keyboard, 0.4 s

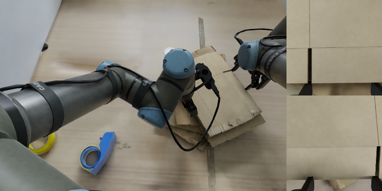R 367 719 412, -24 97 -10, -39 0 92, 87. L 147 718 321, 24 97 10, 39 0 -92, 88. Camera 796, -1 90 43, 100 1 0

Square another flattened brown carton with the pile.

R> d9 f4 w10 q1 L> a9 f6 s1 q1
